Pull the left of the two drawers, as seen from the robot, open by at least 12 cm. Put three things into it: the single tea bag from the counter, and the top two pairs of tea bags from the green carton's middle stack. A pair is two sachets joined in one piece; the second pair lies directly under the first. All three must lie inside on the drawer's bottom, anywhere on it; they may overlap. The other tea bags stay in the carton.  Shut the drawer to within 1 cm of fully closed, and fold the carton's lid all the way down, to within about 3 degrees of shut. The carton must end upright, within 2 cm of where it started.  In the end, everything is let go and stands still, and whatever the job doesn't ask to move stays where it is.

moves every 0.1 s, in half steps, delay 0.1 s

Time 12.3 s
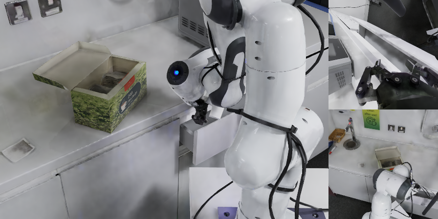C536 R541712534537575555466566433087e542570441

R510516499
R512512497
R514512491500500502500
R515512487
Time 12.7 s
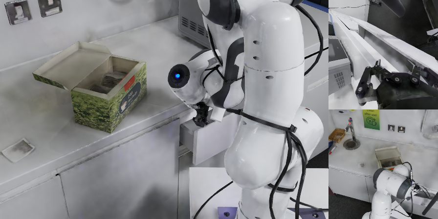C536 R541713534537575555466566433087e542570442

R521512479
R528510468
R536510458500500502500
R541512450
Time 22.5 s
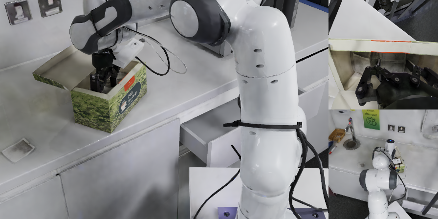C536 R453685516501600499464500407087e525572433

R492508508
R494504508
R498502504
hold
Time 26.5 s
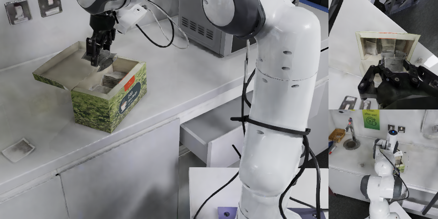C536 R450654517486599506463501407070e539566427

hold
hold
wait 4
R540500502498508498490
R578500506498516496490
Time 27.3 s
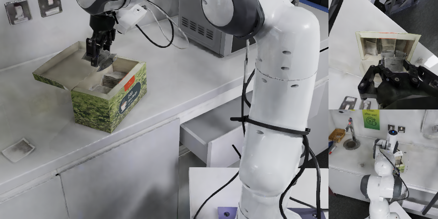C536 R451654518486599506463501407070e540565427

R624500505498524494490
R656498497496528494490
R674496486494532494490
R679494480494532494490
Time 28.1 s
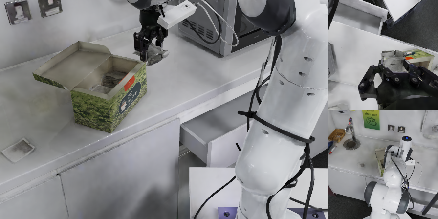C536 R495654525499600506436504423069e558563421

R661512483498530496490
R658520487498528494490
R650538494500524494490
R642552498500522494490
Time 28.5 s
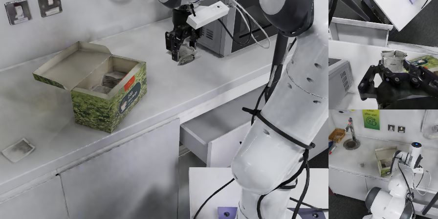C536 R520656526504600505425506434069e565562417

R629570507504516494490
R617582519506512496490
R602596528508506496490
R594608537508502496490
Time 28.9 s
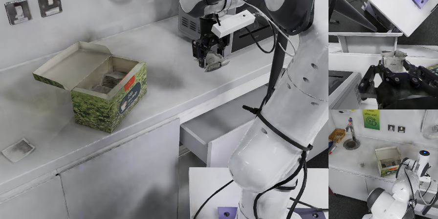C536 R541665529509600505420510441069e567563418

R588616541508496494490
R589620545508494492490
R583624543508494492490
R576628542506494492490
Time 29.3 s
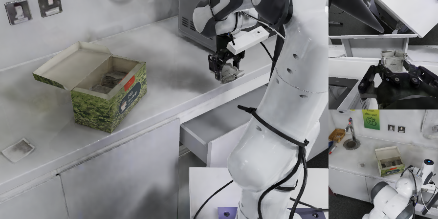C536 R555681536513599508420515442069e561564425

R562632535504496494490
R550638529
R542640526502498496490
R539642522
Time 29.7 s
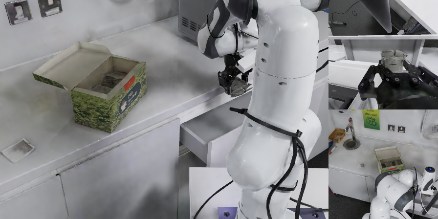C536 R563698540516598509421519442069e550568438

R535642520500498496490
R535640520
R531626516500498496490
R527614513498500496490
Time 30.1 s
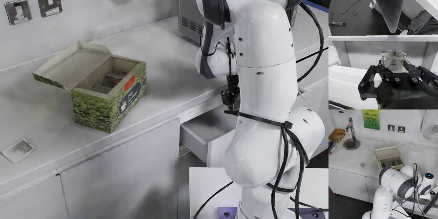C536 R568718542519598508422521441069e541576452

R518600505
R514592503498500498490
R506576508502500502490
R501566514504498506490
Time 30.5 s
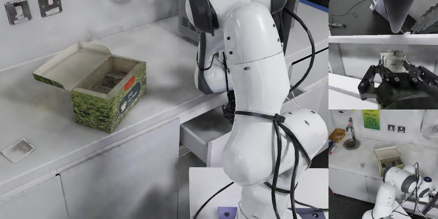C536 R570731542523597506422522441069e538584462

R491548523511496511490
R486536531515496515490
R484526531519496517490
R484522531519496517490
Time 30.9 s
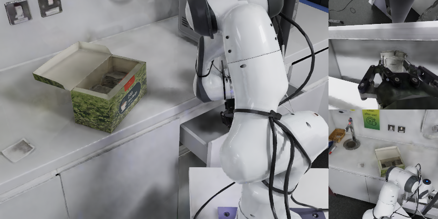C536 R568737545519598511422522441069e539588467

R487522525515498513490
R491524521513498511490
R495520514510498507490
R498514508508500506490
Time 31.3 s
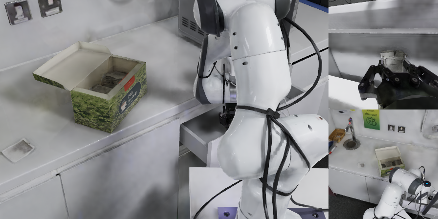C536 R566740549514598517422521441069e543590470

R500508504504500504490
hold
hold
hold
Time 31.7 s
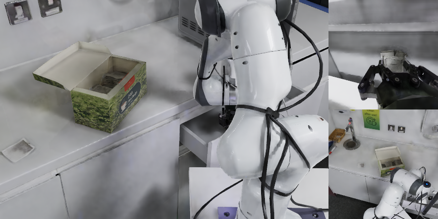C536 R565741549513598518422521441069e544591471

hold
R504500498
R504500496
R502500496
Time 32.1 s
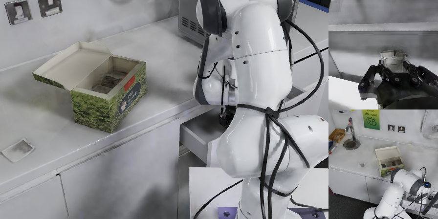C536 R566741550512597519422521441069e545591471

R500500494
R498500494
R498500494
R500500496
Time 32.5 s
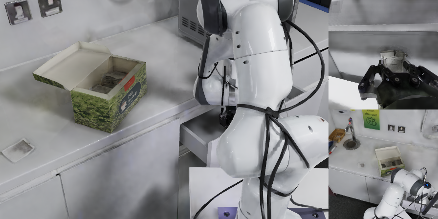C536 R566741549512597519422521441069e545591471

hold
hold
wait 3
R500498500500500500518
R500498500500500500518
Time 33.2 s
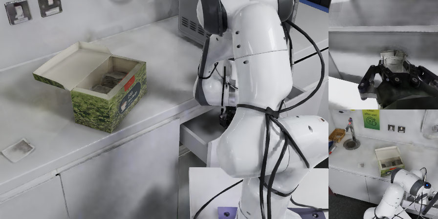C536 R566742549512597519422521441069e545591471

R500496500500500500519
R500496500500500500513
hold
R500496500
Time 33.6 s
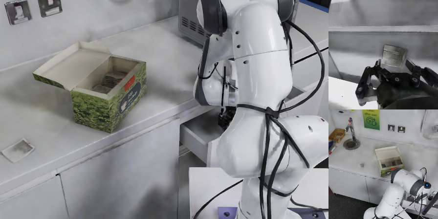C536 R566742549512597519422521441087e545591471

R504470492498502498500
R507444486494502496500
R506406472490504493500
R500374460486504493500
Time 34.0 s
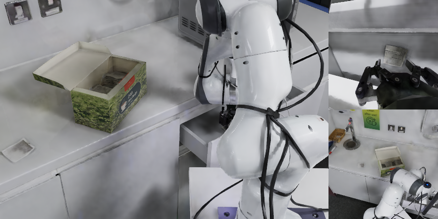C536 R568737549514597518422522441087e543587467

R481350451488504495500
R465338444490504499500
R456336436492504500500
R452338433494504502500
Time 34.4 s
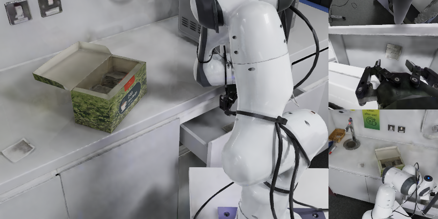C536 R564715546518597515423523440087e542576452

R446342431492500504500
R442344431492498506500
R432346432490494509500
R426348434491490511500
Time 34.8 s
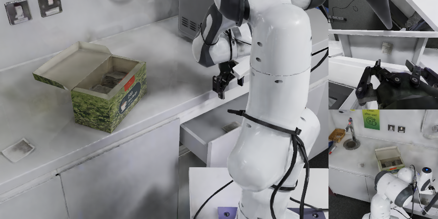C536 R555693539515598512424519437087e553566433

R418352434489484511500
R414356439487482511500
R409362445488480509500
R405368455488478507500
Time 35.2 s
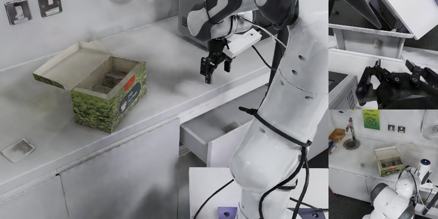C536 R539674529505600507430508429087e566563420

R394386462488478505500
R382402467488478505500
R370428473490478503500
R365448480492480500500
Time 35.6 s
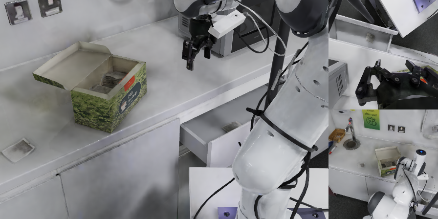C536 R520659522499600503439502421087e571563415

R363470488494480496500
R362486496496482494500
R360500504495484490500
R358508510497484490500
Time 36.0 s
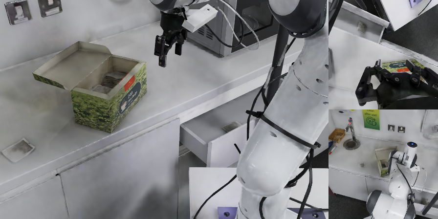C536 R498656517496600501448499414087e564563418

R357512514497484490500
R355512516499484490500
R351512516499484490500
R349512517502484492500
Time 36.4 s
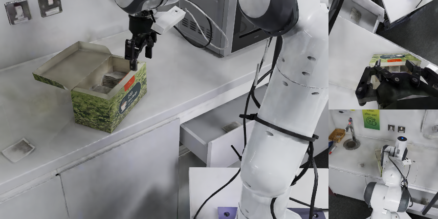C536 R476657515497600500456499410087e551563423

R359512518502486492500
R369512517500486492500
R413508521500490492500
R453504523500496492500
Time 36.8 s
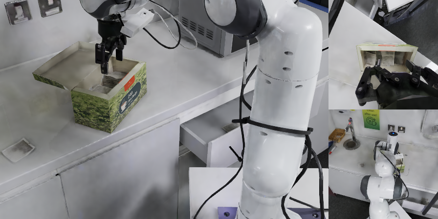C536 R456659514497600501463500407087e539566427

R483500521500498492500
R497494518498500494500
R501492514
R503494514
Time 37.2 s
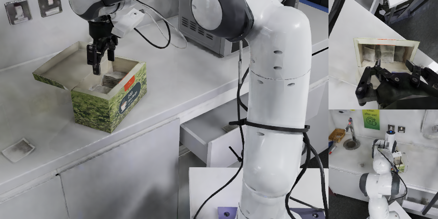C536 R454660515498600501464500407087e534567428

R501498514
R501502510
R498504506
R498504502
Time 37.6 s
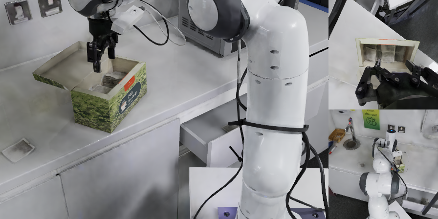C536 R454659516500600500464500407087e533568429

hold
hold
R502498498
R504498498
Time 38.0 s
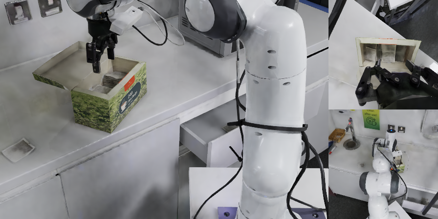C536 R454660517500600500464500407087e532568429

R502498498
R502498496
R502498496
R502498496
R502498496
R504522498496500502500
R506546502494500502500
R508576504492500502500
R509598510492500502500
R503584512
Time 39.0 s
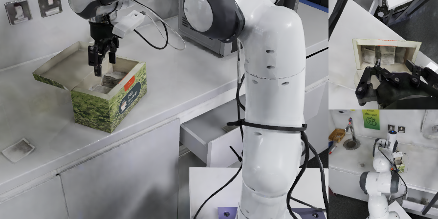C536 R455666516499600495464495407087e531569430

R499580512
R495572510500500504500
R494560508
R496556508
